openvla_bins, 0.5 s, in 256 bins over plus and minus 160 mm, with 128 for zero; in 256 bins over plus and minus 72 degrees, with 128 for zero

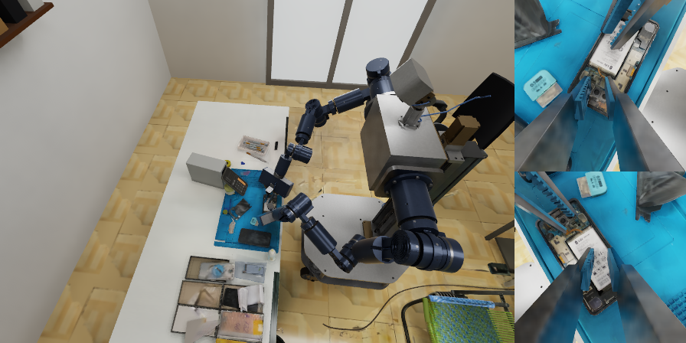R 51 153 1345, -31 83 46, -78 -50 37, 17. L 57 209 1304, -20 14 97, 92 -33 24, 17. Camera 1197, -1 -59 -80

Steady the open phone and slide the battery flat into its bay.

129 127 128 128 128 127 46 128 127 127 128 128 128 48
